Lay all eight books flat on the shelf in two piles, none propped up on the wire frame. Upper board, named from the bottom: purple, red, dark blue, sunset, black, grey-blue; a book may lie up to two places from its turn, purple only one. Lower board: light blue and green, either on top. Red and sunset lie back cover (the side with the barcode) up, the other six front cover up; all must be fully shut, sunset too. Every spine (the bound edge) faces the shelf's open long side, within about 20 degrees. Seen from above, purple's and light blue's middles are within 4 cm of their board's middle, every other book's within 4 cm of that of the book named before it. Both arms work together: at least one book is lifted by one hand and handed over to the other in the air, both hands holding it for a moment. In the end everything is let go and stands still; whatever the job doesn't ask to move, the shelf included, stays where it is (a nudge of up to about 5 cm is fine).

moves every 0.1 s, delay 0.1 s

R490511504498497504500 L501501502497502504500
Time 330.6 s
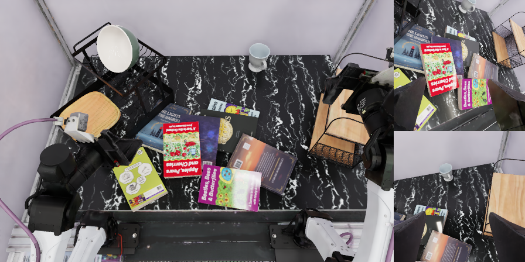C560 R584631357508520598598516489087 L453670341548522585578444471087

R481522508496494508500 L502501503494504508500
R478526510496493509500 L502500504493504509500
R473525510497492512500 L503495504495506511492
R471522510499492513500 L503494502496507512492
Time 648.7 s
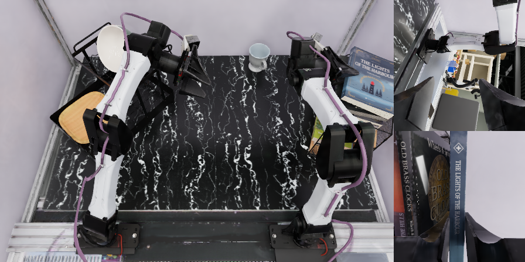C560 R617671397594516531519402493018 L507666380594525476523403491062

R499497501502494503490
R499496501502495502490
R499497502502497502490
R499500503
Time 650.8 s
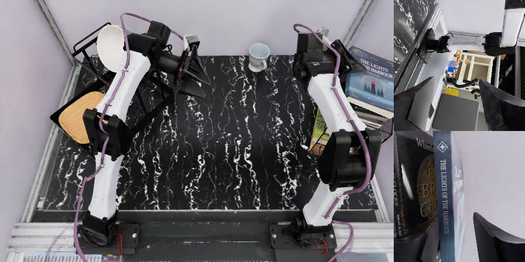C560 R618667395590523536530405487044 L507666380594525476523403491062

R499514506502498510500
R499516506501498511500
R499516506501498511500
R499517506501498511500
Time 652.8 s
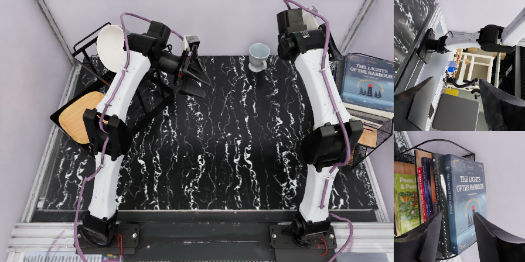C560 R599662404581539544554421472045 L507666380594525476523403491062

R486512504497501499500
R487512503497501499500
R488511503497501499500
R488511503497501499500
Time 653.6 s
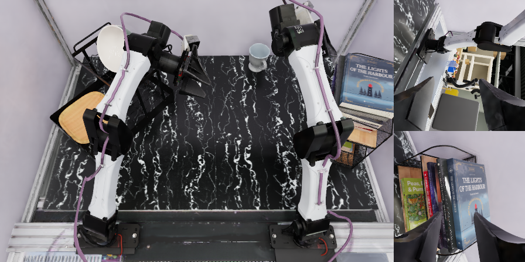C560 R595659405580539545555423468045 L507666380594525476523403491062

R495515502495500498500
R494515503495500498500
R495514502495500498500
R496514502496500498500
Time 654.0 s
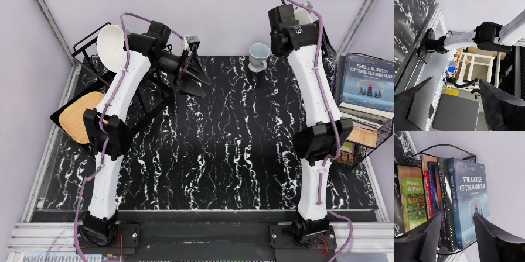C560 R594660405581539545555422469045 L507666380594525476523403491062

R499508500497500499500
R501502499
R501496499
R501496499
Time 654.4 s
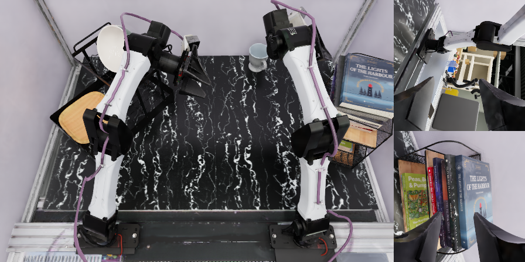C560 R593664406581540543553420473045 L507666380594525476523403491062

R501496499
R501496499
R501496499
R501496500
R501496500
R501496500
R501496500
R501496500
R501496500
R501497499
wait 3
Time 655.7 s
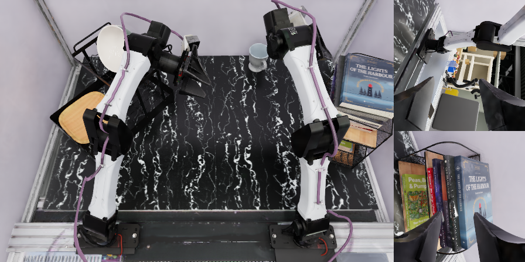C560 R593664406581539544554420472045 L507666380594525476523403491062

hold
hold
hold
hold
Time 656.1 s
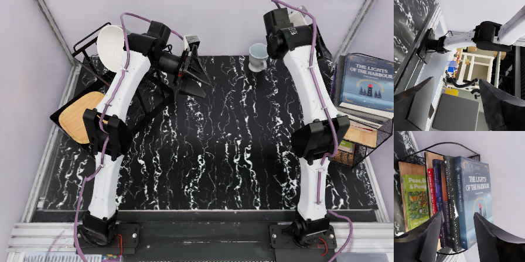C560 R593663406581539544554421472045 L507666380594525476523403491062

done
